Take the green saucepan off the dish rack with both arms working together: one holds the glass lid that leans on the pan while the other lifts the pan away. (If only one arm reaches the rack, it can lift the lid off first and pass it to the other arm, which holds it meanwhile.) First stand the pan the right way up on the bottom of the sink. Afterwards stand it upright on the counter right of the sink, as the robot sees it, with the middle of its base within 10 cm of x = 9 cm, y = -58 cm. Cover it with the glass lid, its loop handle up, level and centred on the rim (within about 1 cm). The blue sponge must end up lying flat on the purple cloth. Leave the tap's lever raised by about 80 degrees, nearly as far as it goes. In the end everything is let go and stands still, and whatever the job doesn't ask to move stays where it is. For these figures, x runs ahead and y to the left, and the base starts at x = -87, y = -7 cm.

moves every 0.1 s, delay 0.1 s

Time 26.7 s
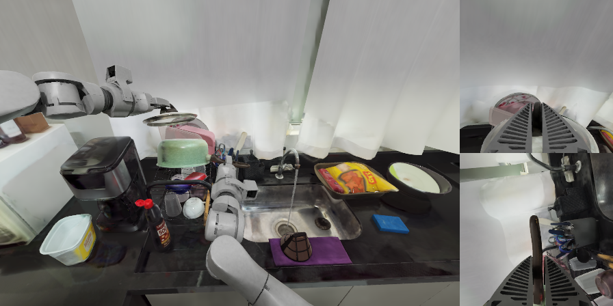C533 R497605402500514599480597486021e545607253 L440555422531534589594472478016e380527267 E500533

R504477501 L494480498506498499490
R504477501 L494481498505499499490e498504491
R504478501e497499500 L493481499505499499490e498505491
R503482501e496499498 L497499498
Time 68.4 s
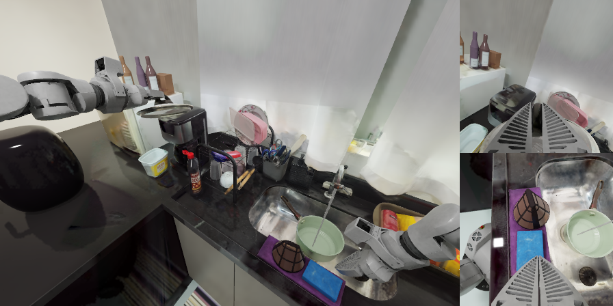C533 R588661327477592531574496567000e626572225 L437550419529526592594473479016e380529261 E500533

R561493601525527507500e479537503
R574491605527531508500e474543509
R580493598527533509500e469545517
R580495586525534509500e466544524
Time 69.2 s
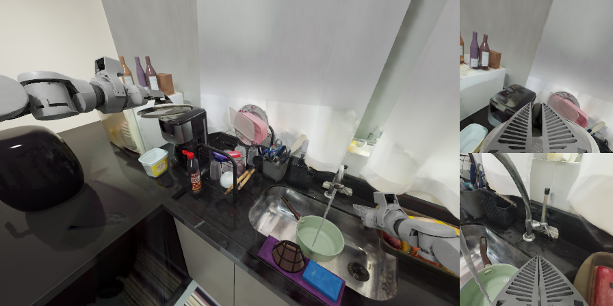C533 R639664389513555583599496487000e605599237 L437550419529526592594473479016e380529261 E500533

R515503519507511504500e484510518
R505500509503505502500e493504508
R501499504
hold
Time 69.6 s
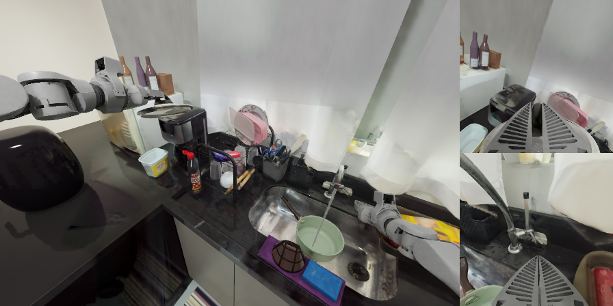C533 R643665393519550584598500478000e600603242 L437550419529526592594473479016e380529261 E500533

hold
hold
hold
hold
hold
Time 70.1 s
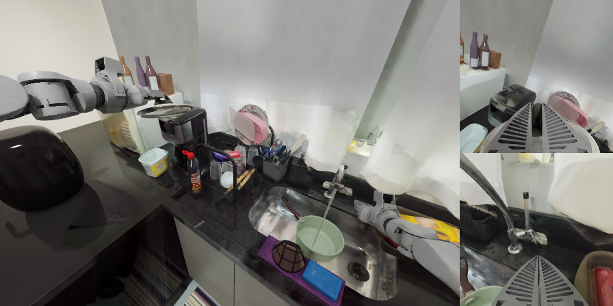C533 R642665394519550584598501478000e600603243 L437550419529526592594473479016e380529261 E500533

hold
R502504503
R503508506
R504509509
R505509510
R505509510
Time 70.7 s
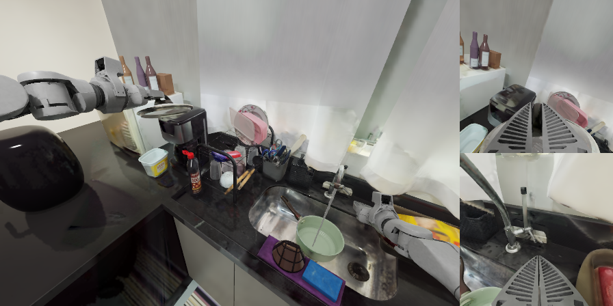C533 R644670396519551584597501477000e599603247 L437550419529526592594473479016e380529261 E500533

R504507508
R503505510
R501505513
R501504515
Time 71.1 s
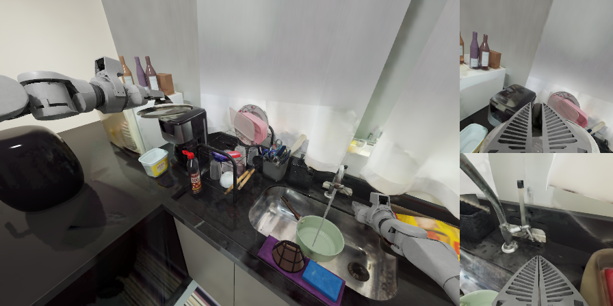C533 R645673400519551584597501477000e597603252 L437550419529526592594473479016e380529261 E500533

R501503515501501500500
R501502512
R499500513
R498499515
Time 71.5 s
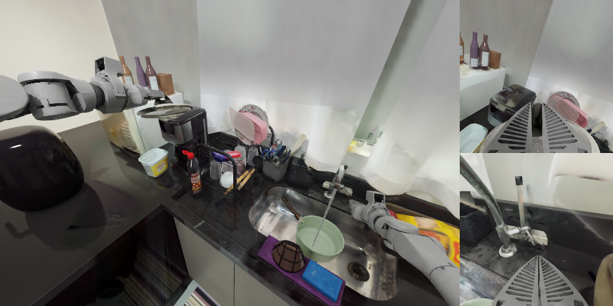C533 R646675404520550584597501476000e594603259 L437550419529526592594473479016e380529261 E500533

R498498517
R498498517
R498498515
R498492509
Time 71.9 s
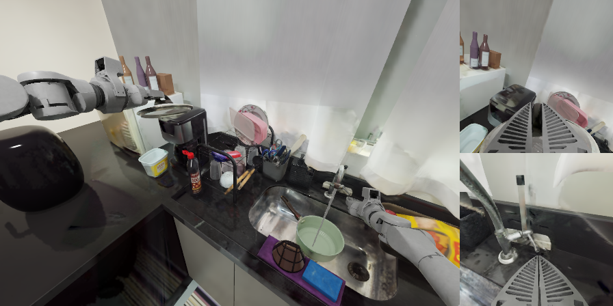C533 R645675410520550584597501476000e593602265 L437550419529526592594473479016e380529261 E500533

R498486504
R500484501
R502485499
R502485498
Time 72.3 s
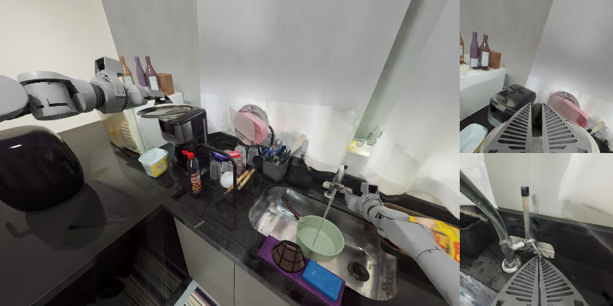C533 R644670412520550584597501477000e594601265 L437550419529526592594473479016e380529261 E500533

R502490498
R501492500
R501490503
R501486505
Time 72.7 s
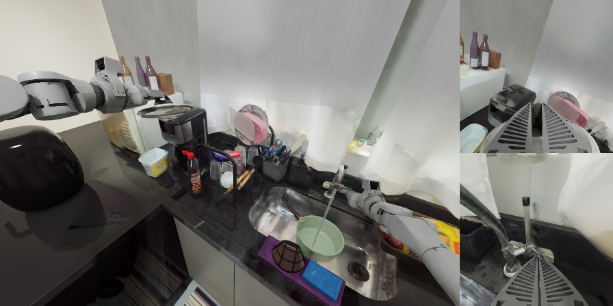C533 R644666412520550584597501477000e595601264 L437550419529526592594473479016e380529261 E500533

R501483507
R501486506
R501488508
R501488510
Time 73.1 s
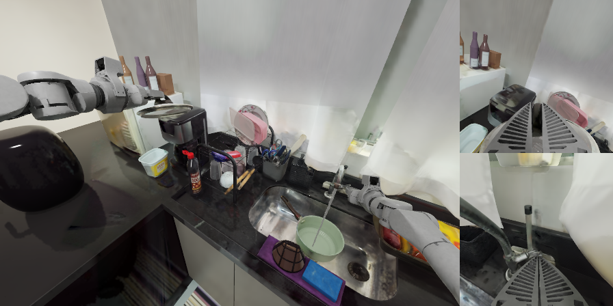C533 R643662415520550584597501477000e596600265 L437550419529526592594473479016e380529261 E500533

R501486512
R501491508
R502495504
R502498502
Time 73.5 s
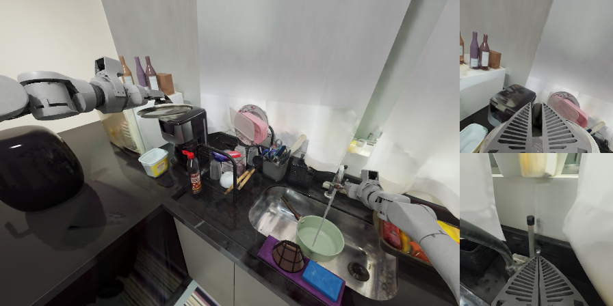C533 R643659418520550584597502477000e596599268 L437550419529526592594473479016e380529261 E500533

R502498502
R501498502
R501498501
R501498501
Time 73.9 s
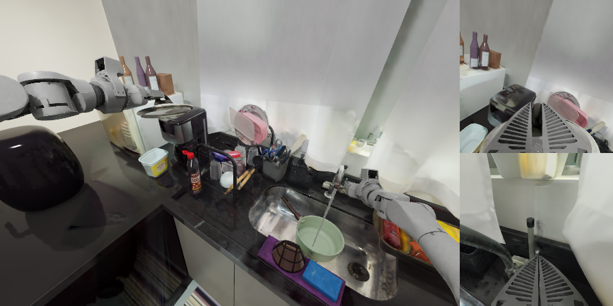C533 R643658419520550584597502476000e596599269 L437550419529526592594473479016e380529261 E500533

R501498501
hold
hold
hold
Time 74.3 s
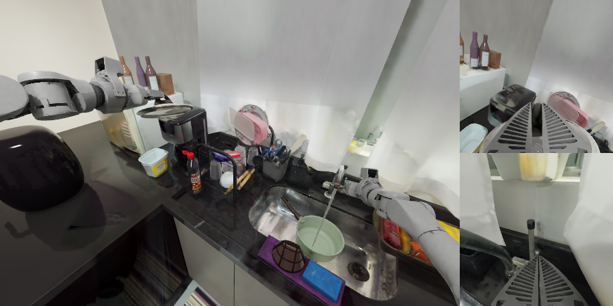C533 R643658420520550585597502476000e596599269 L437550419529526592594473479016e380529261 E500533

hold
R500499494
R500497489499499499500
R500497485
R500498484
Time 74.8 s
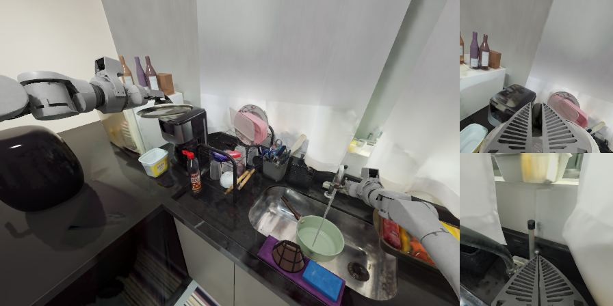C533 R643656417520550584597500477000e597599266 L437550419529526592594473479016e380529261 E500533

R500499486
R500499487
R500499490
R500500490499500500540
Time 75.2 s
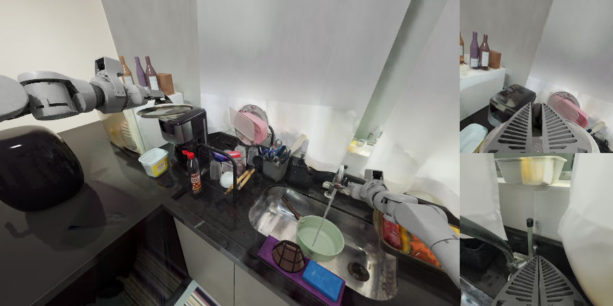C533 R643655413520550584597500477000e599600261 L437550419529526592594473479016e380529261 E500533

R500499491499500500540
R500498491500500500540
R500499492500500500517
R500499492500500500508
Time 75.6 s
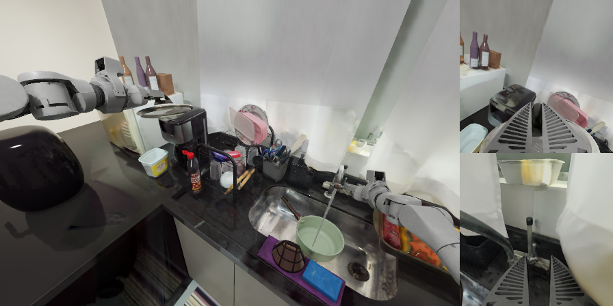C533 R643655410520550584597499478049e600600259 L437550419529526592594473479016e380529261 E500533

R500498493
R500499493
R500500494
R500500494
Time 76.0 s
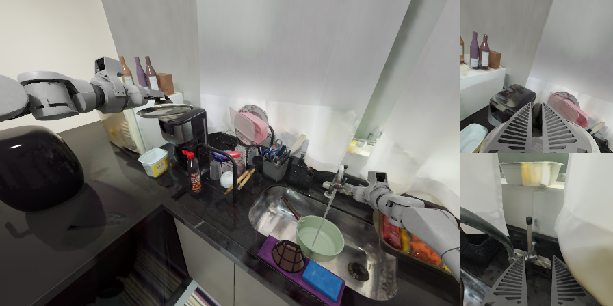C533 R643654409520550584597499478050e600600256 L437550419529526592594473479016e380529261 E500533

R500499495
R500499495
R500499495
R500499495
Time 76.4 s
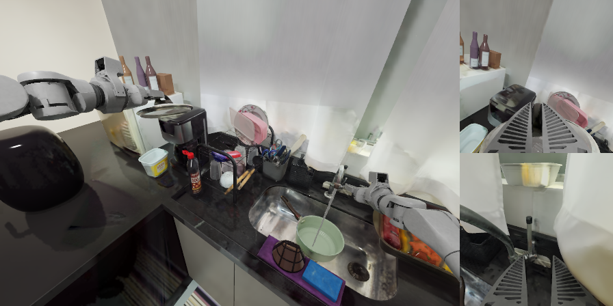C533 R643654407520550584597499478050e601601255 L437550419529526592594473479016e380529261 E500533

R500500496
R500500496
R500499496
R500499496
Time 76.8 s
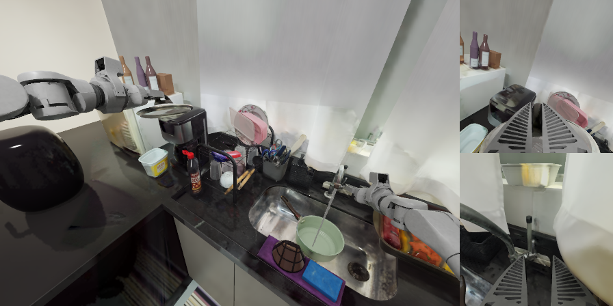C533 R643653406520550584597499478050e601601254 L437550419529526592594473479016e380529261 E500533

R500499496
R500499495
R500499495
R500500496
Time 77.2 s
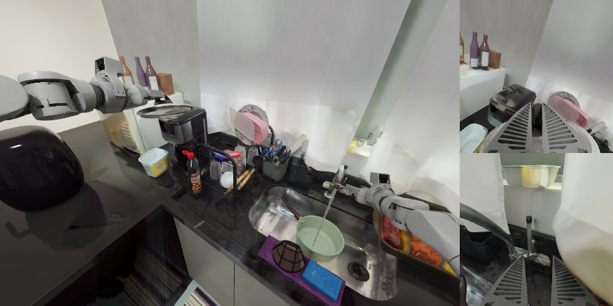C533 R643653405520550584597499478050e601601253 L437550419529526592594473479016e380529261 E500533

R501500497
R501500498
hold
hold
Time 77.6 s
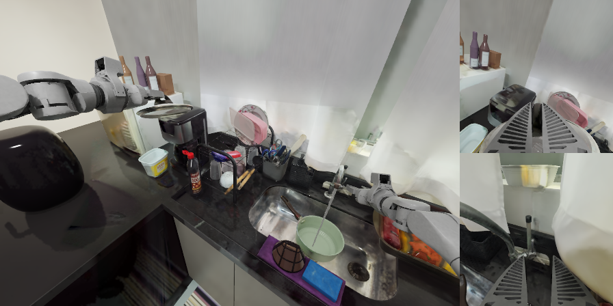C533 R643653405520550584597499478050e600601251 L437550419529526592594473479016e380529261 E500533

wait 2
R488532479495502503500e491507489
R460599428483507507500e470520465
R463588436485506506500e473517469
R451600411482507507500e465517458
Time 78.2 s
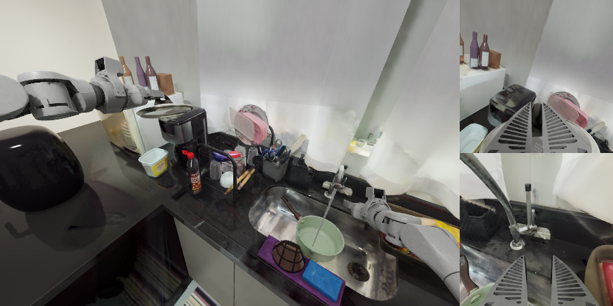C533 R634678387522564574596501471050e595605244 L437550419529526592594473479016e380529261 E500533

R457584412483507506500e466513460
R467560437488504505500e477508472
R490516482497501501500
hold
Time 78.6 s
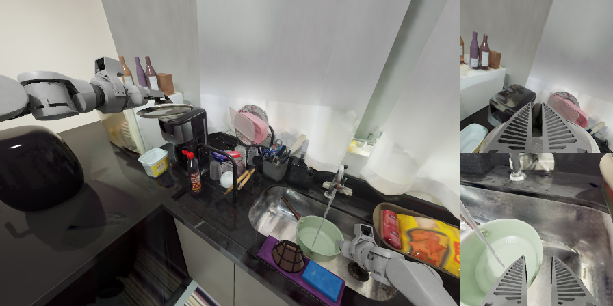C533 R624699364523575562594501465050e587609234 L437550419529526592594473479016e380529261 E500533

R498499501
R499499501
hold
hold
hold
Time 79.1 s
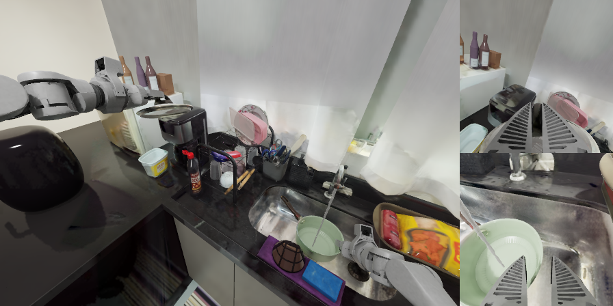C533 R624699365523575563594501465050e586609234 L437550419529526592594473479016e380529261 E500533

hold
R501504504
R503508507
R504507510
R504505511
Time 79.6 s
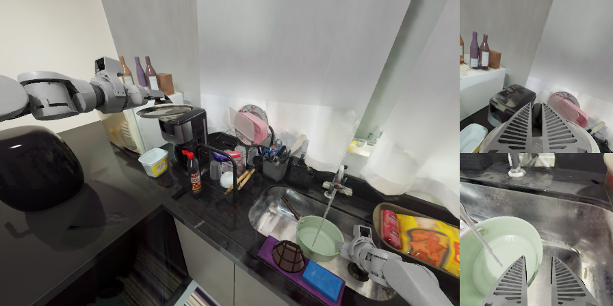C533 R625702366523575562594500465050e586609236 L437550419529526592594473479016e380529261 E500533

R503505510
R503504510
R503502508
R503501508
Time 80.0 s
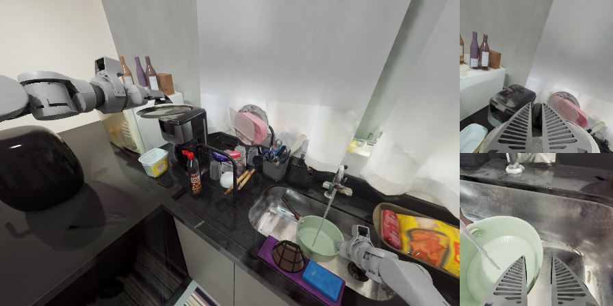C533 R626705368523575562594500465050e586609239 L437550419529526592594473479016e380529261 E500533

R502502507
R502502507
R502502507
R502501507
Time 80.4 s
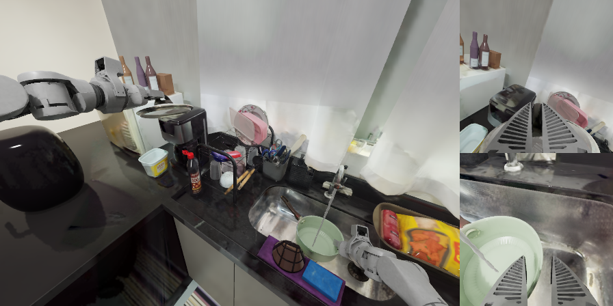C533 R627707370523575562594500465050e585609242 L437550419529526592594473479016e380529261 E500533

R502501507
R502500506
R501500505
R501500505
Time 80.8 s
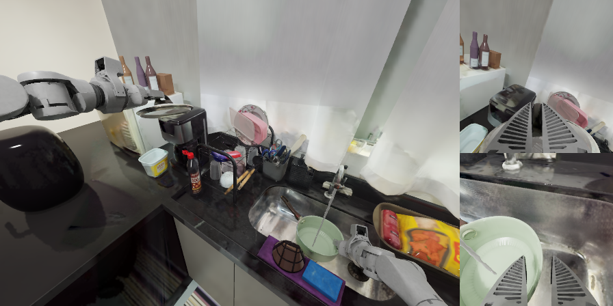C533 R627708371523575562594500465050e585609244 L437550419529526592594473479016e380529261 E500533

R501500505
R501499505
R500499505
R500500505
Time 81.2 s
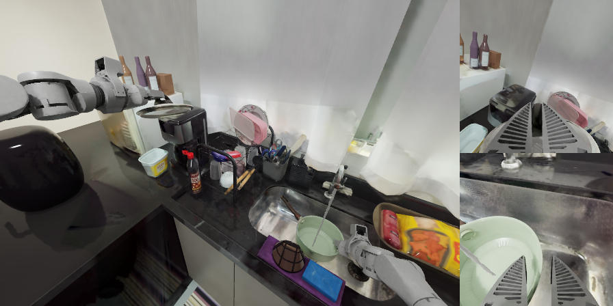C533 R628709372523575562594500465050e585609245 L437550419529526592594473479016e380529261 E500533

R500500505
R500500504
R500499504
R500500504
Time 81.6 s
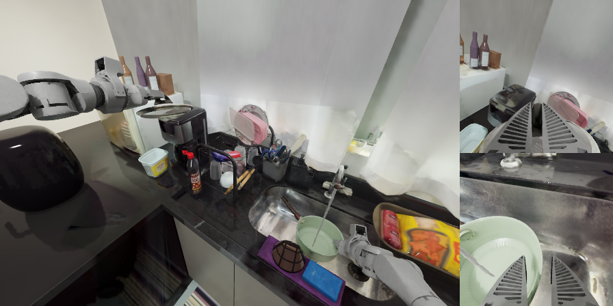C533 R628709372523575562594500465050e585609246 L437550419529526592594473479016e380529261 E500533

R500500505
R500500505
R500499505
R500499504
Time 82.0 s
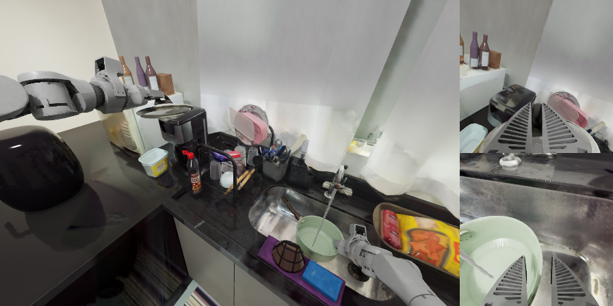C533 R628710373523575562594500465050e585609247 L437550419529526592594473479016e380529261 E500533

R500498503
R500498503
R499498503
R499498503
R500498502
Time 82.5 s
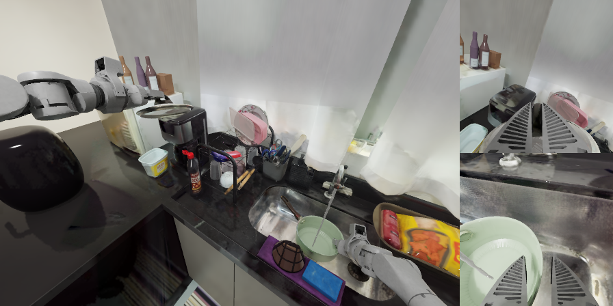C533 R628710373523575562594500465050e585609247 L437550419529526592594473479016e380529261 E500533

hold
hold
hold
hold
R500500500501500500460
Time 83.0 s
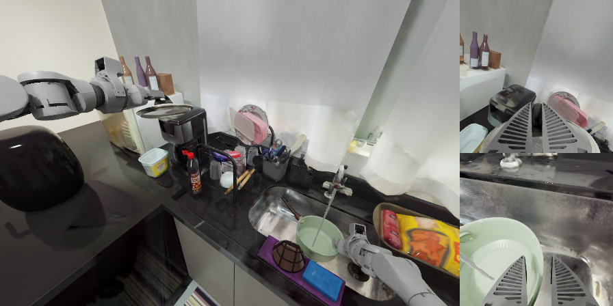C533 R628710374523575563594500465050e585609248 L437550419529526592594473479016e380529261 E500533

R500500500501500500460
R500500499500500500468
R499501498500500500490
R500501498500500500491
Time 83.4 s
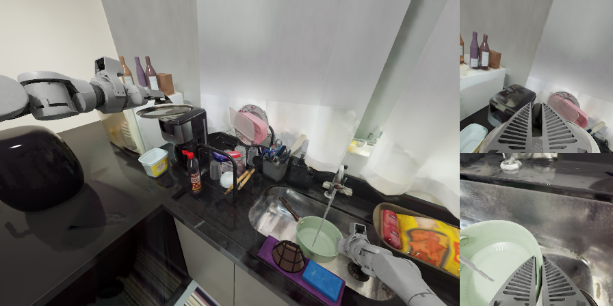C533 R628709374523574563594501465009e585609247 L437550419529526592594473479016e380529261 E500533

R500501498500500500491
R498495497
R496489495
R495486495
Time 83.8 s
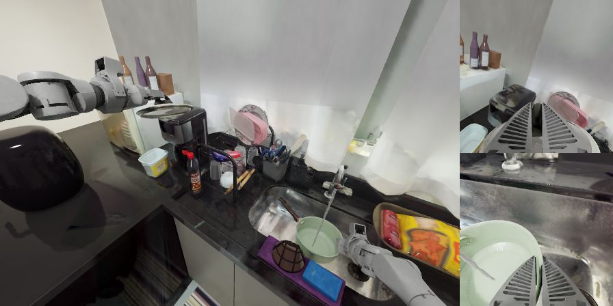C533 R627708373523574563594501466009e585609246 L437550419529526592594473479016e380529261 E500533

R495486496
R496486496
R496482499
R496482498
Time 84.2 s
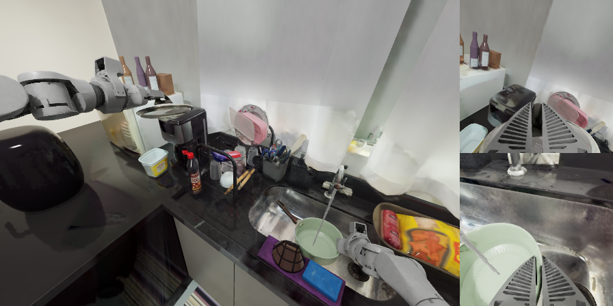C533 R625703371523575563594500466009e585609242 L437550419529526592594473479016e380529261 E500533

R497484499
R497485498
R496484498
R495483498
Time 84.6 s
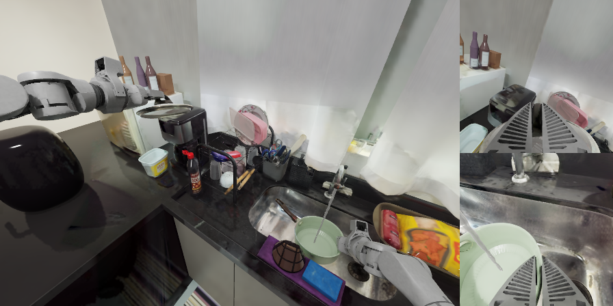C533 R623698370523574563594500466009e586609238 L437550419529526592594473479016e380529261 E500533

R495483498
R494483498
R494483498
R493484498
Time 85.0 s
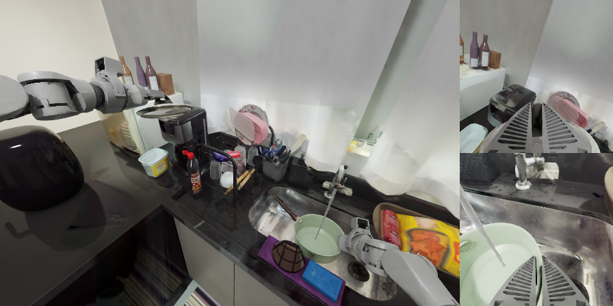C533 R621693368523574563594500466009e586609235 L437550419529526592594473479016e380529261 E500533

R494484498
R496489499
R499494501
R500496502
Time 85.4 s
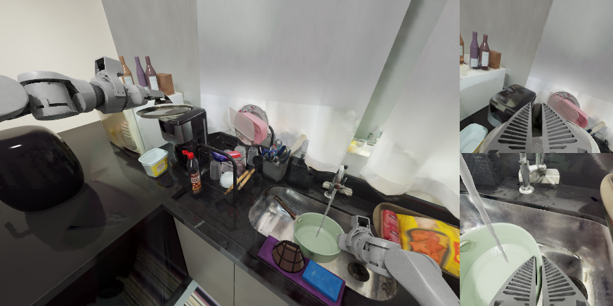C533 R620690367523574563594500466009e586609234 L437550419529526592594473479016e380529261 E500533

R500496502
R500496503
R501496503
R501496502
R501496502
R500497502
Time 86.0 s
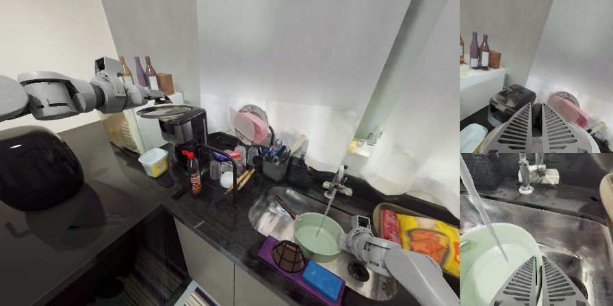C533 R620689367523574563594500466009e586609233 L437550419529526592594473479016e380529261 E500533

hold
hold
R504496495500501501492e502499496
R513489480501503503492e507496483
R524479460501505504492e514490464
